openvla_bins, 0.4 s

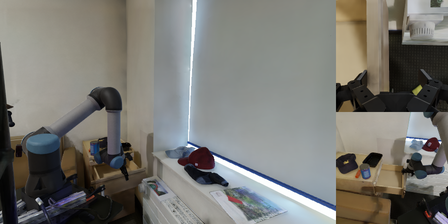R -323 486 1241, 16 94 31, 53 18 -83, 85. Camera 554, 2 -99 -12

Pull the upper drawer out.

127 124 129 128 128 128 255
